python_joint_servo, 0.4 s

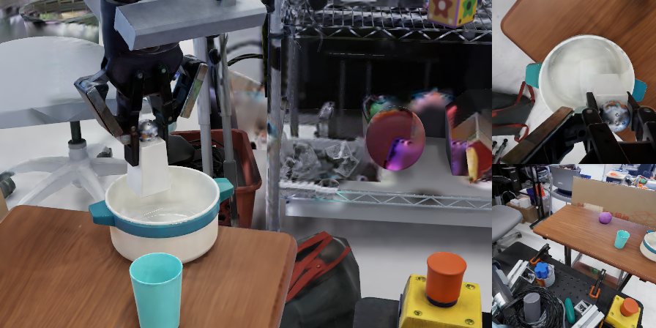R joints -8 24 -17 -111 10 135 11, 571 -253 121, 2 1 -100, 67 74 3, 30. Camera 308 419 487, 20 -86 -47, -97 -23 0
arm.servo_j([-0.144, 0.424, -0.298, -1.937, 0.172, 2.354, 0.190])
arm.gripper.move(0.030)

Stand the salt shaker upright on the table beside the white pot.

arm.servo_j([-0.136, 0.427, -0.308, -1.932, 0.150, 2.335, 0.213])
arm.gripper.move(0.000)
